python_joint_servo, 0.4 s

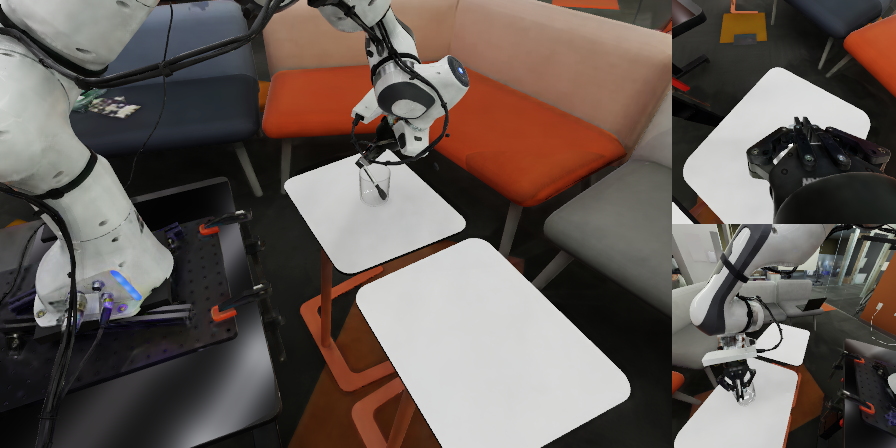R joints -3 53 17 -96 22 126 40, 535 231 105, -40 46 -79, 75 66 1, 10. Camera 221 -540 703, 21 68 -70, 94 -34 -5
arm.servo_j([-0.053, 0.927, 0.294, -1.683, 0.388, 2.197, 0.705])
arm.gripper.move(0.010)

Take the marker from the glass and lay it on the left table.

arm.servo_j([-0.050, 0.926, 0.287, -1.680, 0.388, 2.185, 0.707])
arm.gripper.move(0.000)
